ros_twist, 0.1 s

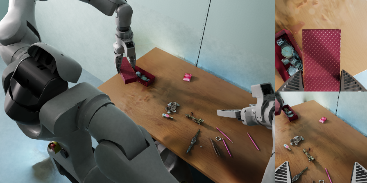R 494 -307 232, 41 58 -70, 82 -58 0, 119. L 518 279 79, 0 -1 -100, -89 45 -1, 73. Camera -224 -457 983, 52 46 -72, 66 -75 0

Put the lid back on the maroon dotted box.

right_twist: {linear: {x: 0.000, y: 0.000, z: 0.000}, angular: {x: 0.00, y: 0.00, z: 0.00}}
right_gripper: {position: 0.120}
left_twist: {linear: {x: 0.076, y: -0.025, z: -0.001}, angular: {x: 0.01, y: 0.02, z: 1.06}}
left_gripper: {position: 0.069}
